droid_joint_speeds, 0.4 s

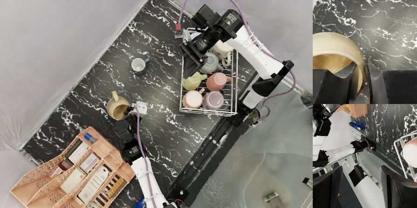R joints -4 104 115 -88 -55 15, 323 -178 302, 17 81 -56, -10 -55 -83, 59. L joints -23 102 71 -4 23 38, 437 66 137, 55 -65 -52, -83 -43 -34, 8. Camera 278 68 1057, 9 -10 -99, -78 -62 0

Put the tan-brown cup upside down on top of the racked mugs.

[0.18, 0.27, 0.31, 0.13, -0.08, 0.63, 0.35, -0.02, -0.14, -0.27, 0.27, 0.19, 0.35, 1.00]
